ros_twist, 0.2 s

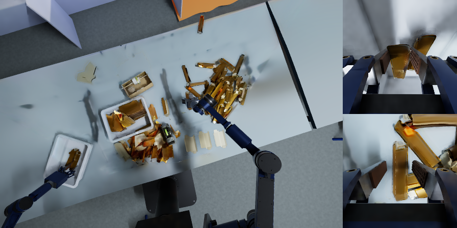R 674 -307 30, 35 -2 -94, -6 -100 0, 51. L 366 585 48, 26 -15 -95, 50 86 0, 37. Camera 515 -140 1133, 7 -2 -100, -20 -98 0

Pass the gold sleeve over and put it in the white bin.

right_twist: {linear: {x: -0.004, y: 0.001, z: -0.026}, angular: {x: 0.00, y: 0.00, z: 0.00}}
right_gripper: {position: 0.052}
left_twist: {linear: {x: -0.002, y: -0.001, z: -0.045}, angular: {x: 0.00, y: 0.03, z: -0.01}}
left_gripper: {position: 0.000}
